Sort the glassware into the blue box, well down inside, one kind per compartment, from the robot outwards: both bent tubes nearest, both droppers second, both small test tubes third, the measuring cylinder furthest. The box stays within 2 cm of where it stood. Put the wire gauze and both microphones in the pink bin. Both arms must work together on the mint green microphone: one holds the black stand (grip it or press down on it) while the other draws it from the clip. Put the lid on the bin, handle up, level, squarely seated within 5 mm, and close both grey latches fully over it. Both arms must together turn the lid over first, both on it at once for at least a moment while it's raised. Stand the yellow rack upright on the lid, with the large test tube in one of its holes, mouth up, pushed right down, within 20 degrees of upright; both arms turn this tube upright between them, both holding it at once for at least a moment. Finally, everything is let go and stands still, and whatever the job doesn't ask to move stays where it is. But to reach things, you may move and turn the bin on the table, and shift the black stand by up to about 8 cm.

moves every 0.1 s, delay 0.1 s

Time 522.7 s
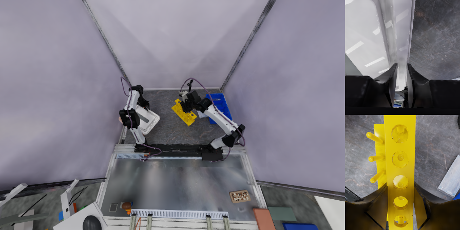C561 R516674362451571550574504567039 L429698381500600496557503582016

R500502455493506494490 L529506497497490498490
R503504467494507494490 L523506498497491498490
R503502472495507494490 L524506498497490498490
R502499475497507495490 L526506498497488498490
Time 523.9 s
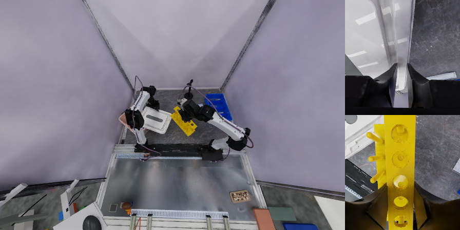C561 R514669340454574549577506564039 L454698379502600495535504593016

R501506502499502496490 L532505503496485498490
R499506502499501496490 L531507503496486499490
R499506502499501497490 L524509503495489499490
R499504501 L521511502494490499490
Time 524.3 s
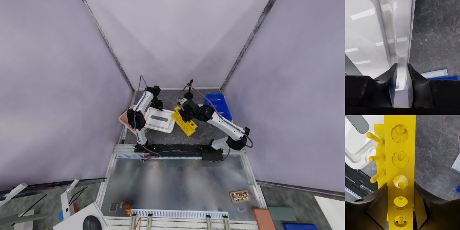C561 R514669341457575549578504563039 L463696379504600497526502597016

L518511502494491500490
L517510502495491500490
L516510501495493500490
L512510499494495500490
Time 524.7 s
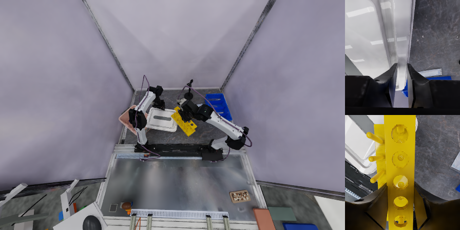C561 R514670341458576549578503562039 L467696380505600497519502598016

L511510500494495500490
L510511501494495500490
L512511499494495500490
L510511498494496500490
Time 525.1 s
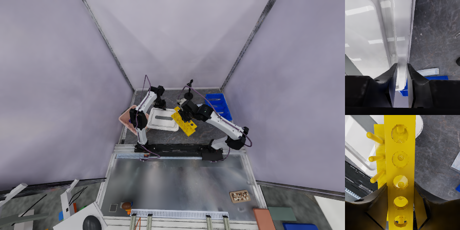C561 R514670341458576549578503562039 L470696380505600498515502599016

L508512498494497503490
L504514498494498506490
L503514499494498506490
L501514498494498505490
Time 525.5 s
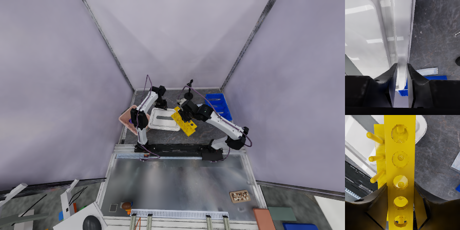C561 R514670341458576549578503562039 L472696380505600497514502599016

L499513498494498504490
L498512498495498503490
L498511498495499503490
L499511498495499503490
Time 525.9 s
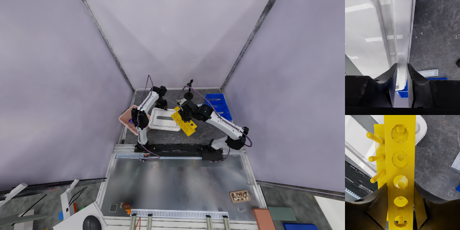C561 R514670341458576549578503562039 L472697380503600496513503599016

L499511498495499503490
L499508499496500502490
L500503499
hold
